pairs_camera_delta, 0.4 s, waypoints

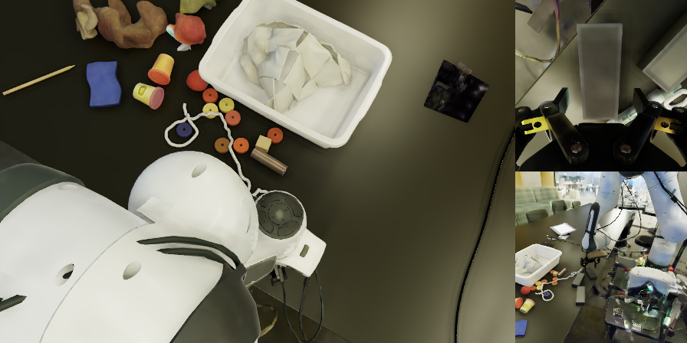R 20 163 978, -2 30 95, -27 -92 29, 80. Camera 1029, 0 -29 -96

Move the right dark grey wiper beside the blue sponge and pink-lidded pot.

position x=+4 y=+8 z=+23 rotation rx=+0.5 ry=+1.3 rz=-0.4
